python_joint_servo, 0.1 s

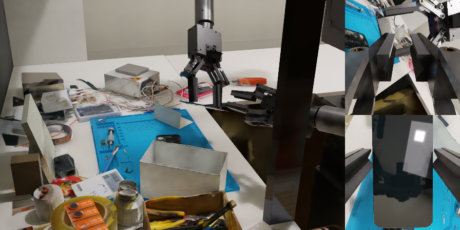R joints 29 90 -51 -89 10 -2 85, 398 -20 139, 17 66 -73, 89 21 40, 64. L joints 89 84 -57 -116 -29 29 -33, 351 55 173, 45 -88 -14, -48 -38 79, 17. Camera 717 917 561, -22 -88 -42, -97 24 0
right.servo_j([0.502, 1.575, -0.885, -1.547, 0.179, -0.028, 1.490])
right.gripper.move(0.064)
left.servo_j([1.559, 1.469, -0.988, -2.021, -0.513, 0.514, -0.580])
left.gripper.move(0.017)

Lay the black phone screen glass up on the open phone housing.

right.servo_j([0.477, 1.645, -0.913, -1.441, 0.027, -0.146, 1.807])
right.gripper.move(0.054)
left.gripper.move(0.018)
